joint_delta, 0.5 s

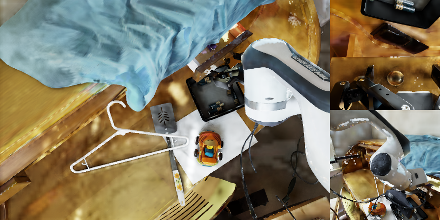R joints -25 16 16 -124 86 164 -109, 647 -105 185, 65 23 -72, -32 95 1, 81. Camera 401 183 968, 21 -8 -97, -36 -93 0

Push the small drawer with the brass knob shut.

R519631520667588525410499
